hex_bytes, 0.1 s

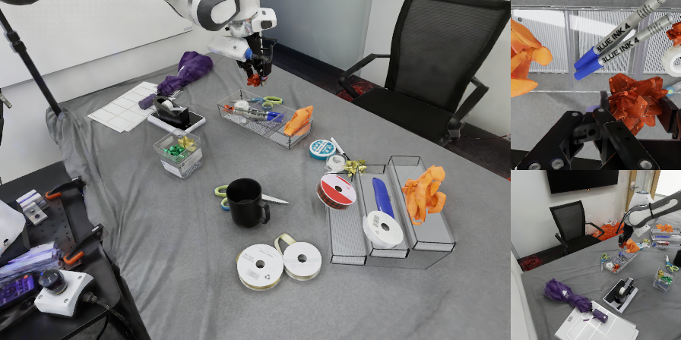R -29 463 916, 12 98 16, -74 -2 67, 49. Camera 625, -5 68 73, 100 7 0

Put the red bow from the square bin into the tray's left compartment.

80A7FD804800800800E29
